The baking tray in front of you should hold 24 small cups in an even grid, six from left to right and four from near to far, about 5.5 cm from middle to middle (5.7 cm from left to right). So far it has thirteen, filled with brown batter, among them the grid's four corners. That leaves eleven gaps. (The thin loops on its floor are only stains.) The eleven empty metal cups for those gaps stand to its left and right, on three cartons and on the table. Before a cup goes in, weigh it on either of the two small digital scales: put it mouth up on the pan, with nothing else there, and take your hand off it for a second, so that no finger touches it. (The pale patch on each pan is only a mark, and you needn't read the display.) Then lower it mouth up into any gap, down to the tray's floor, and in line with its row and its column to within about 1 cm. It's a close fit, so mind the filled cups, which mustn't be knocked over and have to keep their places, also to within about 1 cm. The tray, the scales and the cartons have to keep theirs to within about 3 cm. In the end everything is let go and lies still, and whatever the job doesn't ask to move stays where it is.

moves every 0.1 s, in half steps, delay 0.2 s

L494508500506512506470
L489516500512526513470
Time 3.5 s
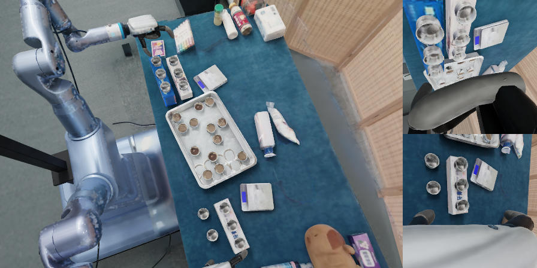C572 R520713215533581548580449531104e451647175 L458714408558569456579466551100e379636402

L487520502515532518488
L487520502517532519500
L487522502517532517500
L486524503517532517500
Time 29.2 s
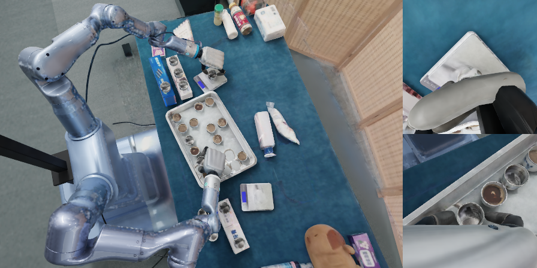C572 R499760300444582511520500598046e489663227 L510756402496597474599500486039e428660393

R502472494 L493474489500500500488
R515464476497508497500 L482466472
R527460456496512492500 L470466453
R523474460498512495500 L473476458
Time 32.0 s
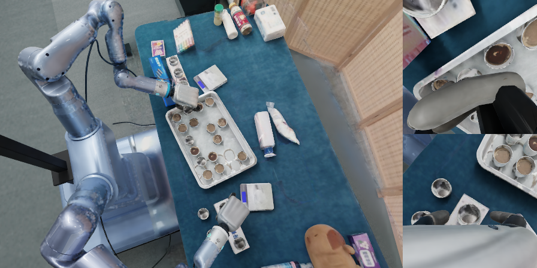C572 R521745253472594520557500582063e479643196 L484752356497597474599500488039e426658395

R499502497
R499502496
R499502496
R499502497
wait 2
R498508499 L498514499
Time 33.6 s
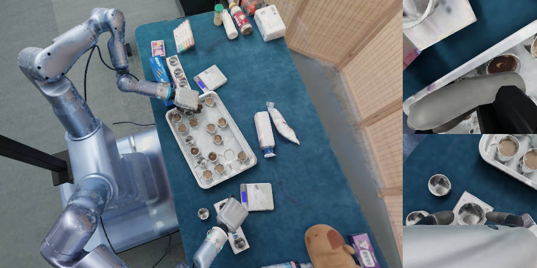C572 R521750253473594519558500582043e479648196 L484759356498597474599499488042e426664393

R508484503500500500490 L496488499
R513472505500500500490 L496476499
R539474514501504498490 L499454502
R562482523501508498490 L499438504
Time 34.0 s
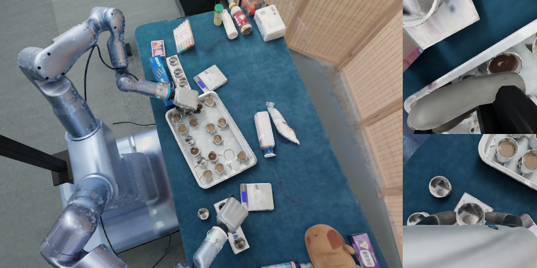C572 R521748253472594520558500581038e479647197 L483758356497597474599500488047e425663394

R545490516501506498490 L502456505
R543500518500506500490 L495458509500504500500
R556508521499508502490 L484448513
R565502526501508498490 L484442515500506500500
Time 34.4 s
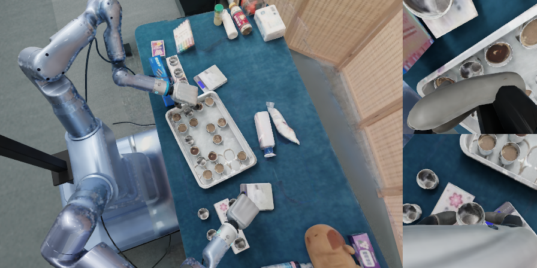C572 R530746256473594521562500579039e481646200 L483749357497596474599500488047e425655396

R563508527501506498490 L478446520497508501519
R563516525500508500490 L469450527497510501519
R559516526498506499490 L464456534499508502511
R554520526500506500490 L456466539497512501500
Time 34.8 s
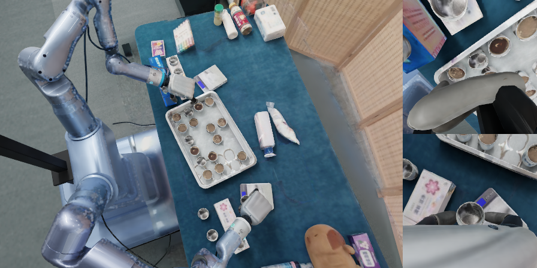C572 R543747259475594523567499575039e485650206 L479738359496596472599500483058e419642399

R555524524500506500490 L449470545497514503500
R540524519498504499490 L453482547501512503500
R522522515 L461490543502512501500
R512520509 L462500535499512502500
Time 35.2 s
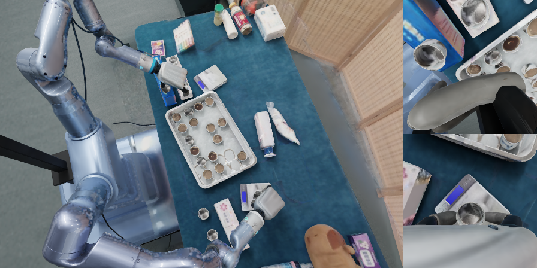C572 R555751264476594525571499571039e487657213 L471731366492595469597500476062e407631401

R506516506500500500490 L465504536502510501500
R506512506 L470504530502508501500
R504506506 L482502519
R501504504 L491506514500504500500
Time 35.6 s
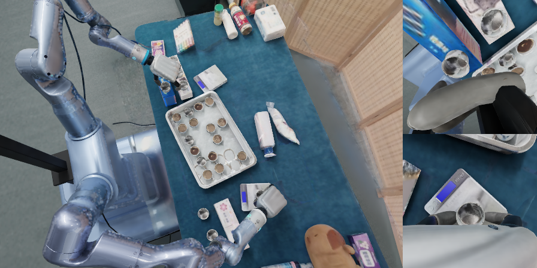C572 R557755265476594525571499570039e487662217 L464731372489594468595500469062e400627402

R501504504 L492510510
R501504504 L490512509
R501504504 L492510505500502500500
R501504503 L492510505
